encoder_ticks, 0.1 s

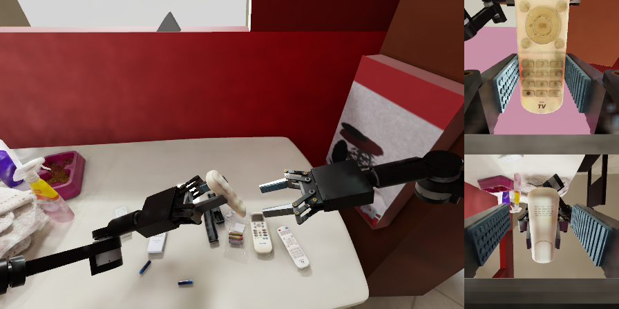R joints -14 18 -106 157 53 90, 428 -75 332, 1 95 -33, -100 1 0, 59. L joints 41 46 -84 -22 -71 142, 425 29 368, 0 -89 46, 100 0 0, 43. Torso joints 270. Base. Camera 108 1 730, 77 0 -64, 0 -100 0
1887,2254,838,3831,2646,3069,59,2509,2570,1095,1798,1244,3662,43,270,0,0,2048

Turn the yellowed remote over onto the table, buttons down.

1867,2318,851,3824,2603,3063,62,2509,2570,1095,1798,1244,3661,0,270,0,0,2047
